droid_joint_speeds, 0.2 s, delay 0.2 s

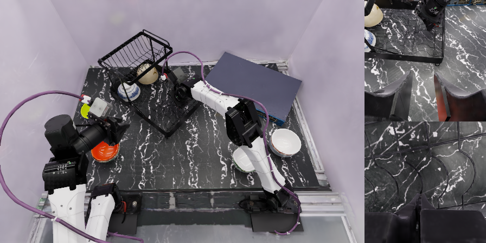R joints 39 142 126 -46 -1 1, 436 56 45, 36 31 -88, 63 -77 -1, 0. L joints 10 33 49 -38 43 15, 209 232 285, 79 -54 -27, -56 -83 0, 31. Camera -126 25 850, 51 2 -86, 0 -100 -2

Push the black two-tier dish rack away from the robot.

[-0.01, 0.02, -0.01, -0.04, 0.00, 0.00, 1.00, 0.00, 0.00, 0.00, 0.00, 0.00, 0.00, 0.67]
